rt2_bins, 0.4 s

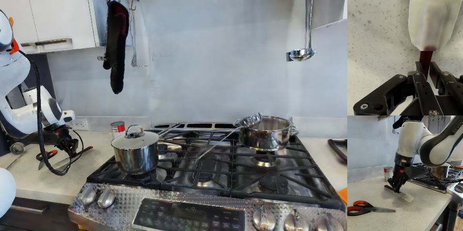R 400 -425 34, 9 -32 -94, 95 32 -2, 17. Camera -563 1 428, 61 -75 -26, -79 -61 -8

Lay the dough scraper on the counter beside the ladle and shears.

0 125 132 118 129 128 129 254
